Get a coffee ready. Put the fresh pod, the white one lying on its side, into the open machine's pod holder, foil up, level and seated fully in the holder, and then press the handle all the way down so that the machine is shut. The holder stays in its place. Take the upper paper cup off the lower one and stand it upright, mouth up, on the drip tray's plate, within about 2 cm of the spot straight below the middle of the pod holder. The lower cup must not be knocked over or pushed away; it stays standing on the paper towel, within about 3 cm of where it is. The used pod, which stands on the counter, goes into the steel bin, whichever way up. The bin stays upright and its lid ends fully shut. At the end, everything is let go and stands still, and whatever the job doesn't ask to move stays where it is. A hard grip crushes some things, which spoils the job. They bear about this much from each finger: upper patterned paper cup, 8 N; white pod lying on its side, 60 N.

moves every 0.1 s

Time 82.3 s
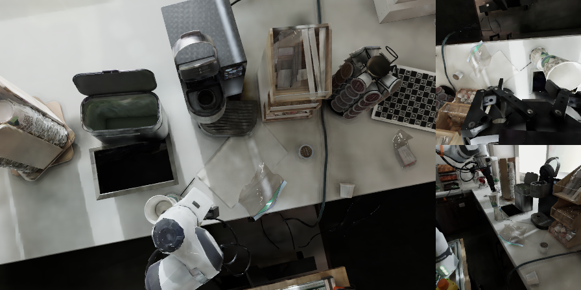C580 R492826258511598518401512492089e551746147

R500507499502495503500
R500514499504490507500
R499519499507479513500
R498519498510472518500
R498514497513467522500
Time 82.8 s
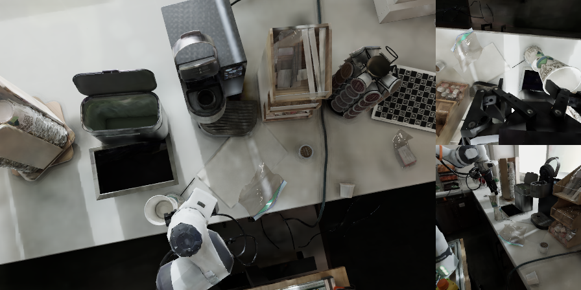C580 R489832260494597524404501473089e556746146

R497510496515464523500
R496508496515463524500
R494507497515462524500
R493507498515463524500
R491508499515463524500
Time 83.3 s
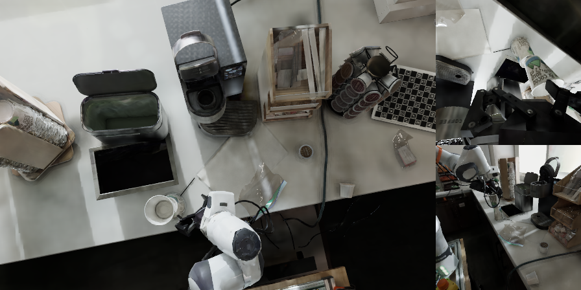C580 R487836261454584527429484431089e574749148

R491508500515464523500
R490507500515465523500
R490506501514465524500
R490504502514465524500
R489502503515464526500
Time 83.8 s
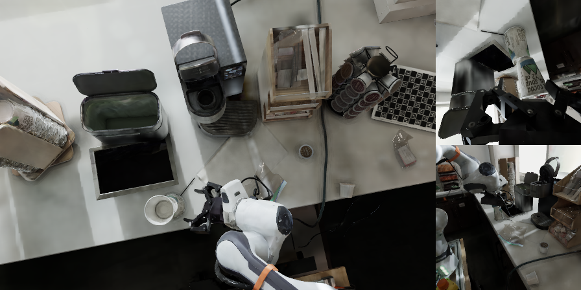C580 R486843262425565512472484405089e595755168

R488500504514463527500
R488498504513466526500e534535559
R489497504512469524500e525534555
R490496503510476519500
R491496501508482515500
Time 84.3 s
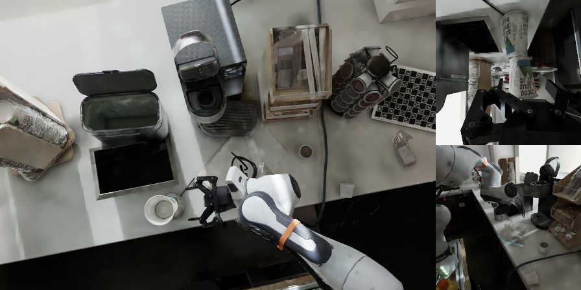C580 R483846262411544488511494401089e606765186

R494495501506488509500
R497494501504493506500
R500494501503496503500
R501495502502497503500
R502495501502497502500
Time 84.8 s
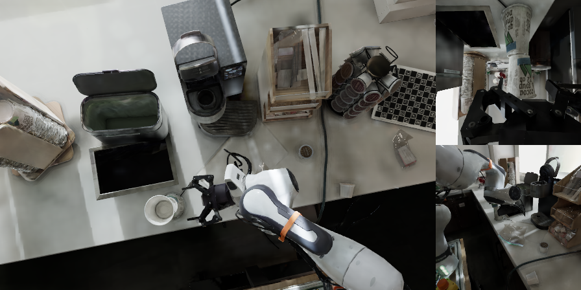C580 R481846262410539482518498402089e607768191

R502495501501497502500
R501496502501498502500
R501498502
hold
hold
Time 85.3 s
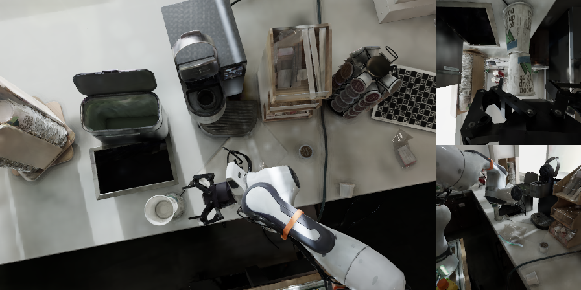C580 R482845262409537481521500402089e607769191

hold
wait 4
R491506497
R482511494
R472514492
R466515492
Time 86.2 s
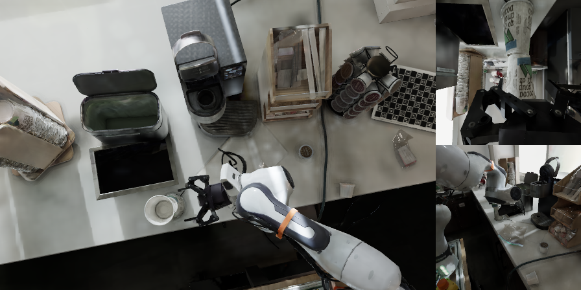C580 R477847261410538479523500403089e606770195

R464511492
R466507493
R469504494500503501500
R472502495500503501500
R481497497500503501500
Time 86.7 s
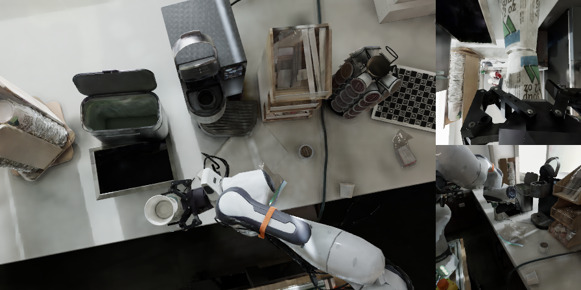C580 R465849257410538478524500403089e602771203

R488493499499503501500
R495488502499504501493e503501497
R498483504499504501493e505499493
R499477504499504501495
R500474503499504501500
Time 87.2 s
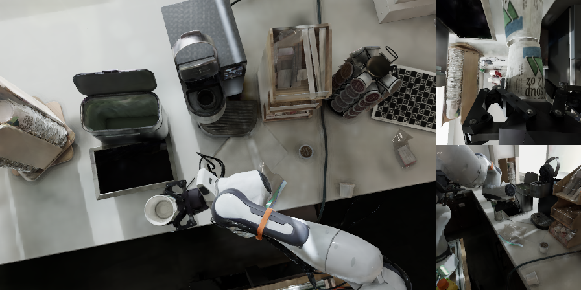C580 R462845257410537478524501403081e602771203

R501473502499504500500
R502473500498503500500
R502481499498502499500
R502489499
R502495499
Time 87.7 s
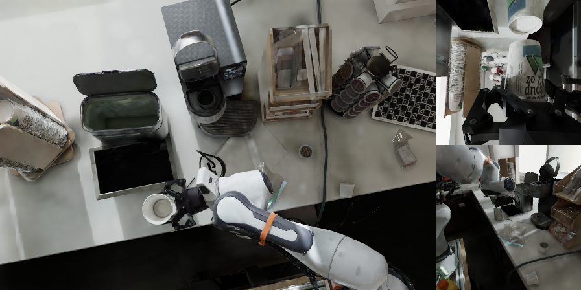C580 R462838258409537480522502403081e603770200

R502498499
R502499498
R502499498
R502499499
R502501499
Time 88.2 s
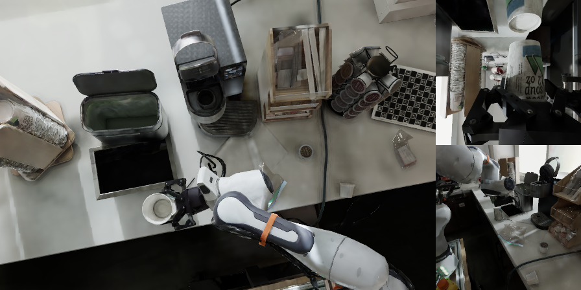C580 R462837258409537480522501402081e603770200

R502503498
R501504498
R500504498
R500503499
hold
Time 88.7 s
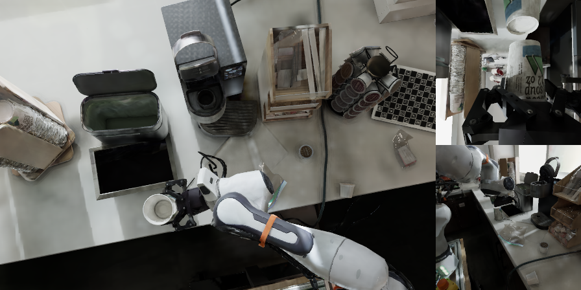C580 R463837257410538480522500402081e603769199

hold
hold
hold
hold
R508500510500505501500
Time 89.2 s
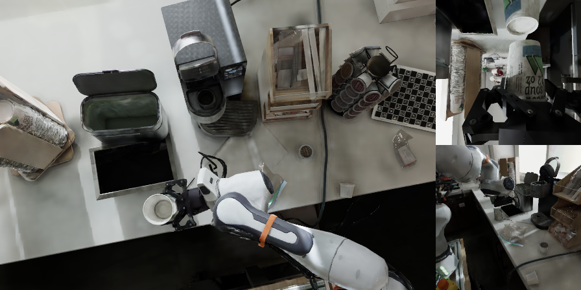C580 R463837258410538480521499402081e603768199

R517501520500509501500
R530502536501516501500
R539502547501520501500
R544502552501523501500
R546501554501524501500
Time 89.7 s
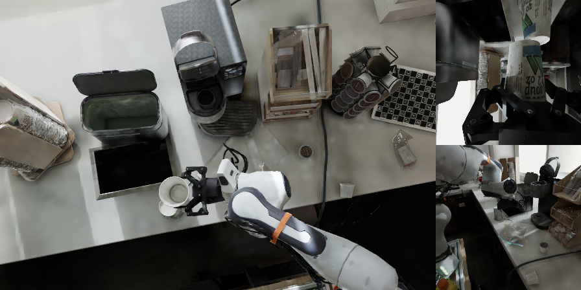C580 R476839273408539500499499400081e606768193

R545503553502524502500
R544506552502524502500
R543514551502523503500
R542521550501522503500
R542526550501521504500
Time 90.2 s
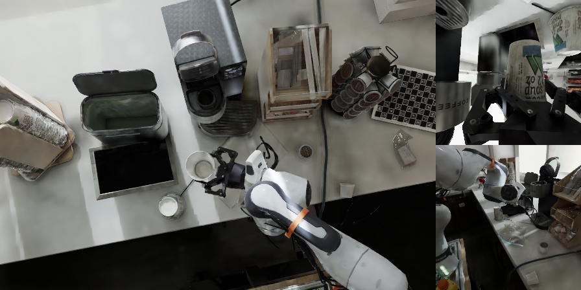C580 R495844293414541529468500405081e610772191

R540528552502521504500e531552525
R538528554502521504500
R536529554502520505500
R533529553502519505500
R532530552502519505500
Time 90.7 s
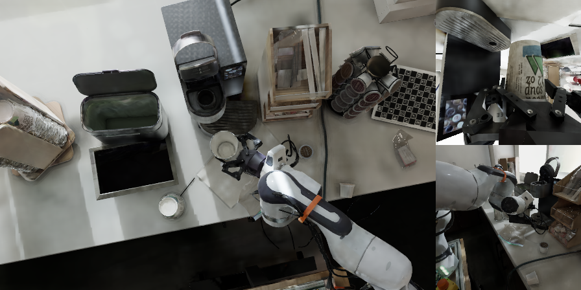C580 R511854309424541550445501416081e617784196

R521526548502516504500
R509523545502513504500
R489517543502508504500
R474512543502504503500
R463510544e476528552
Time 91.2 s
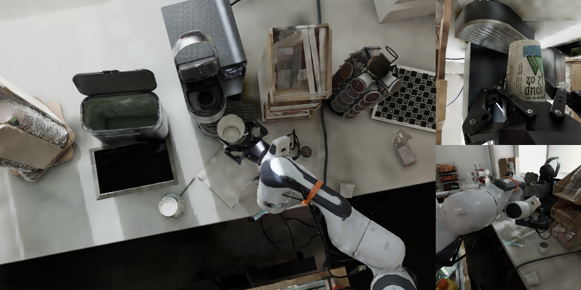C580 R515859325431538562433499426081e619800208

R458509545
R456510543
R456510542
R461510536
R467512529
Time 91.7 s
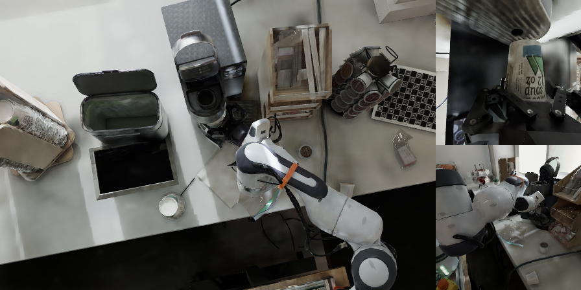C580 R500858338431537562433500426081e609802222

R479513520
R489514513
R496519508
R499523506
R497527505
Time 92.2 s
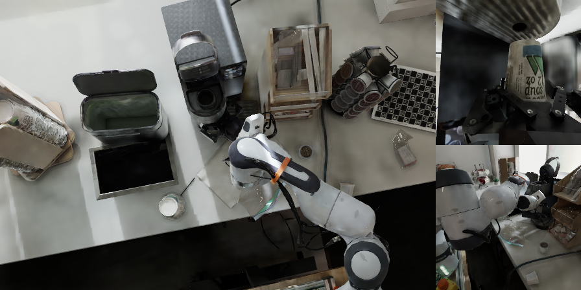C580 R497859341431537563433500426081e605803226

R496530504
R494530503
R493529503
R492524503
R492520503
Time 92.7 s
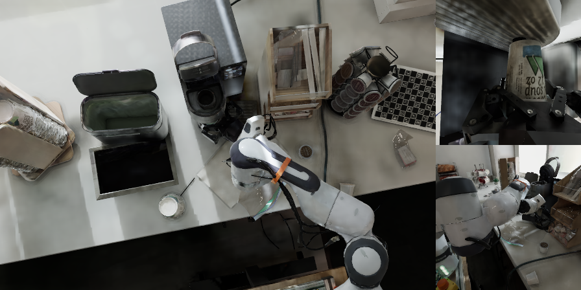C580 R498864341431537563432498427081e606808227

R492516504
R492515504
R493514503
R493514503
R493513502
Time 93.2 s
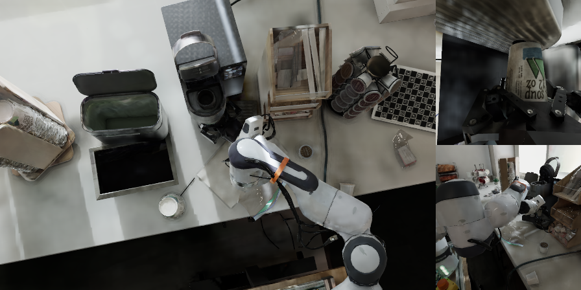C580 R497866341432537563432499427081e606810227

R495510502
R498505502
hold
R502498501
R502497500
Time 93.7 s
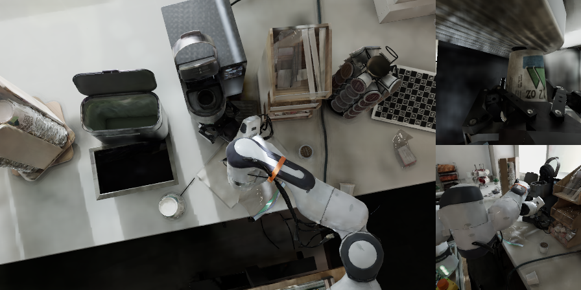C580 R496869342432537563432500427081e605813229

R501497498
R501497498
R501497498
R501497498
R501498498
R501498497
R500499497
R500500497
R499500497
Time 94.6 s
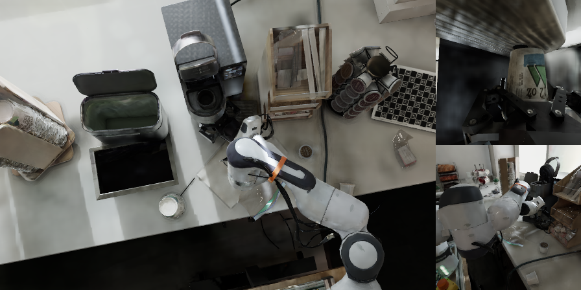C580 R496868342432537564432500427081e605813229

R500500497
R500500498
hold
hold
hold
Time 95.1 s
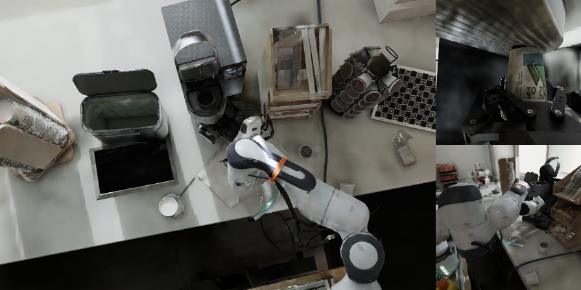C580 R496868342432537563432500427081e605812228

hold
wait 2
R507501489499500500507
R514501477499500500507
R527499466499500500505
R537496460
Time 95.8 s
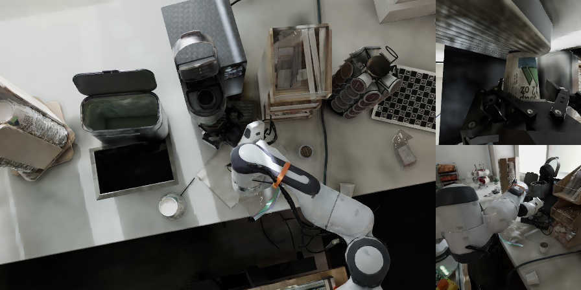C580 R498869338432538563432500426089e608812226

R539485462
R535476466
R526455472
R519439477
R520430478498500498500
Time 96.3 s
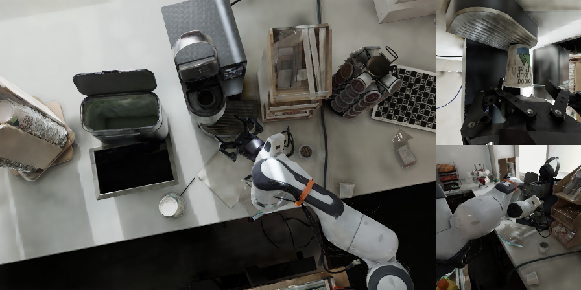C580 R512858327432535564432499427089e619805210

R523428478495502496500
R532442474488504493500
R539457472482507490500
R546478470477509486500
R550497470473511483500e392393428
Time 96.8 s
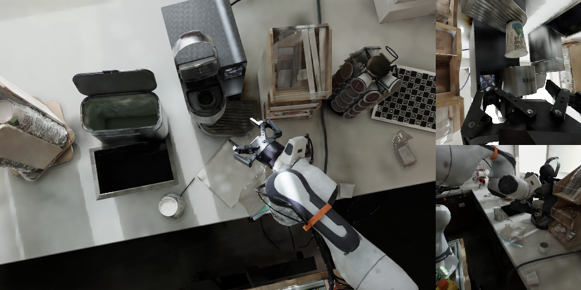C580 R525830317433542562429489431089e608768184

R549515472471512480483e390416445
R547526475470513480483
R549522478470514482487
R553511481471514485500
R565502481469516486500
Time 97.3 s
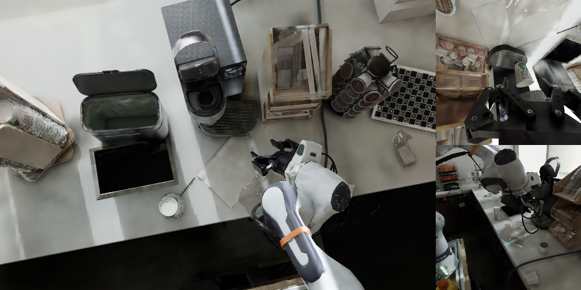C580 R543840304455577545416480449071e577747168

R576495482468517486500
R582495485468517486500
R584499489469517485500
R582507495470516485500
R580514500471514484500
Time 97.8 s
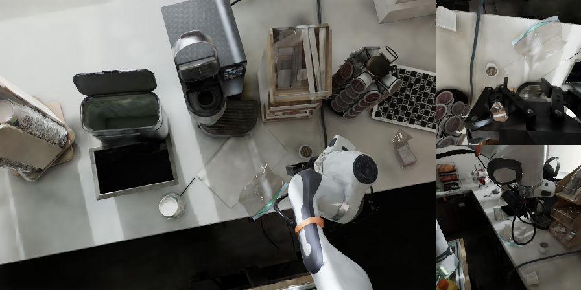C580 R573848291474596511405476480071e566745175

R580521505472513484500
R581525509473512484500
R580528511474511485500
R579531513474510486500
R569531515477509488500
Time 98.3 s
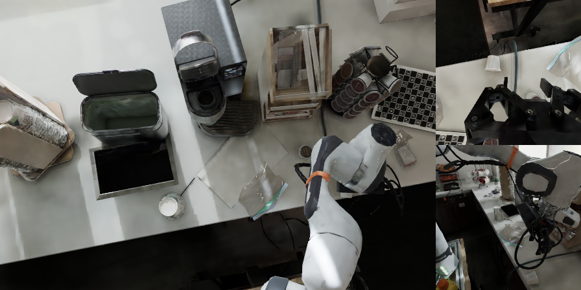C580 R603864283488596475401490506071e556753204

R561530516480507490500e497554582
R546525516486503492500e504546560
R533519516491502495500
R517503520497500498500
R505490524
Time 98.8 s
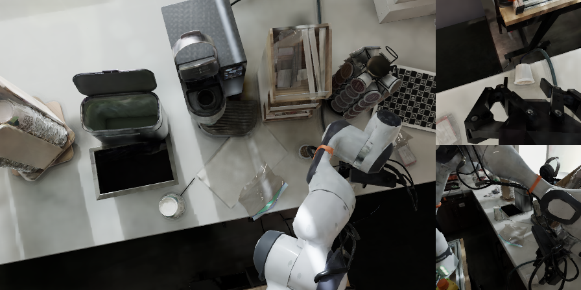C580 R619879279495589455401501514071e555768225

R497481527505498501500
R494477528507498501500
R494477527507498501500
R494478525507498501500
R493481521506499502500
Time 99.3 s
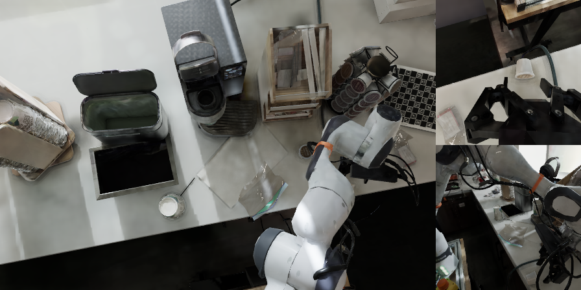C580 R620877283496590456401502513071e556769226

R494486513504499502500
R496493505503500502500
R498498500
R500502497
R499503497
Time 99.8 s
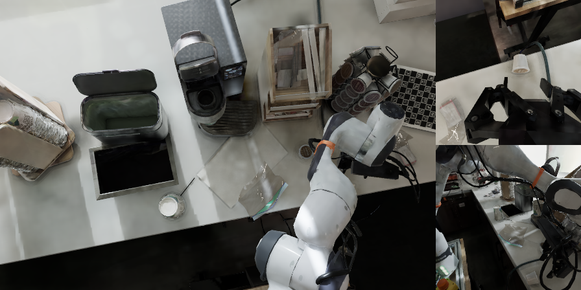C580 R619873286495591459401500513071e556768225

R499504497
R498503498
R499502499
hold
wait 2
R500510494500498499500
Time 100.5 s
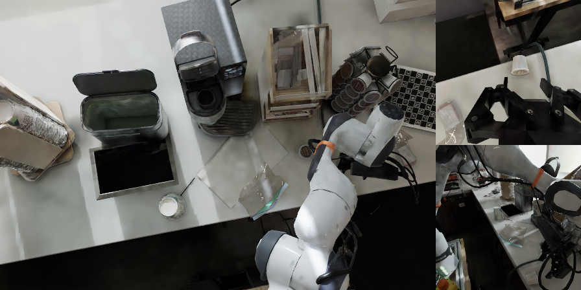C580 R619874285494591459401500513071e556768225

R499520488
R498527485500497499500
R499529485500497499500
R499527486500497500500
R500525488
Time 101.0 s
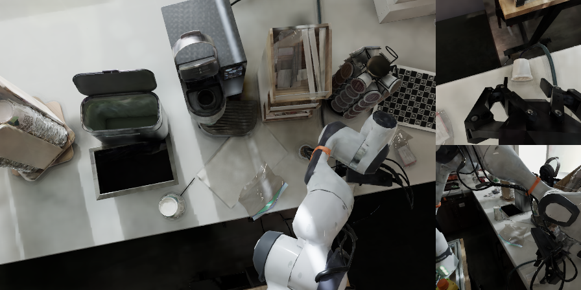C580 R618882281495591458401500512071e555768225

R501522491
R502521494
R503515497
R504510500
R505506502
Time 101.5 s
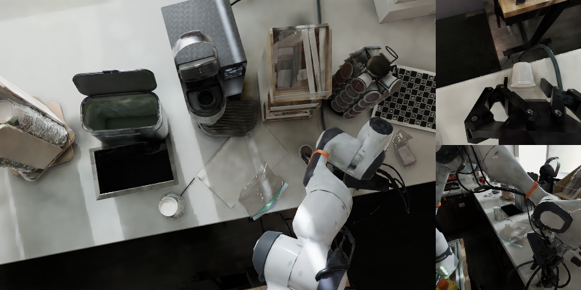C580 R617888278495591458401499511071e555768225

R505504503
R505504503501499499460
R505504503501499499460
R504504501500499499460
R504503500500499499460
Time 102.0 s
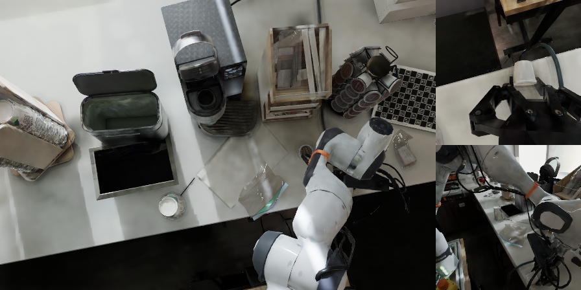C580 R617888278495591459401499510051e555768225

R503503500499499499460
R503503500499500499460
R503503500499500499460
R503503500
R503503500
R503503500
R503503500
R503503500
R503503500
R503503500
R503503500
R503503500
R503503500
R503503500
R503503500
R503503500
R503503500
R503503500
R503503500
R503503500
R503493499
R503483497
R499463498502499499490
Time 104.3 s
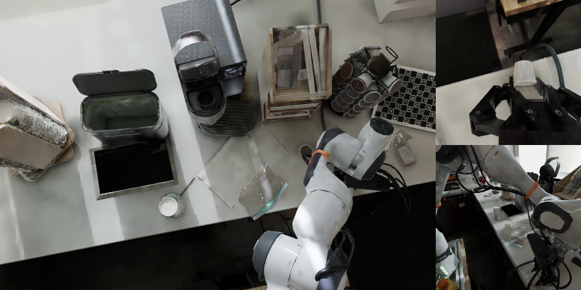C580 R618888278496591459401500510051e555767224

R493443498504499500490
R478428504511497501490
R463419507518496503490
R449417510525496504490
R440419512530496505490
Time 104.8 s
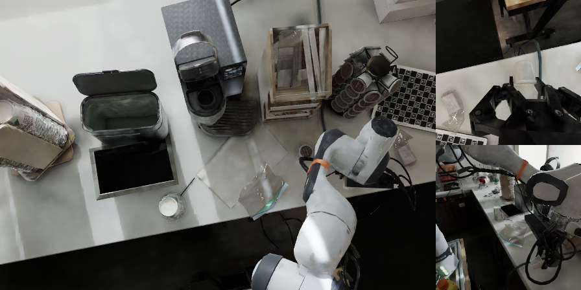C580 R613866286500597476400501505051e555756209

R435421512532495506490
R433422512533495507490
R432423512534494507490
R433423513534494506490
R432424512533494506490e535500406
